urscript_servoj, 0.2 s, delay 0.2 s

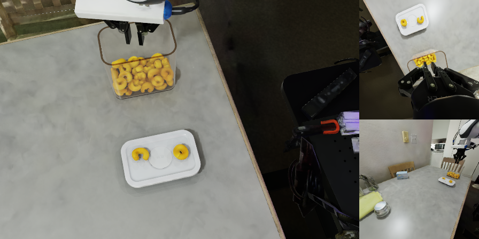R joints -20 19 -15 -112 10 128 70, 508 -335 195, 2 5 -100, 93 -38 0, 21. Camera 554 161 819, -12 -43 -90, -96 27 0
servoj([-0.3488, 0.3282, -0.2700, -1.9479, 0.1812, 2.2403, 1.2174])
rq_move(193)

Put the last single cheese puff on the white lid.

servoj([-0.3742, 0.3941, -0.2833, -1.8617, 0.2201, 2.1897, 1.2772])
rq_move(195)
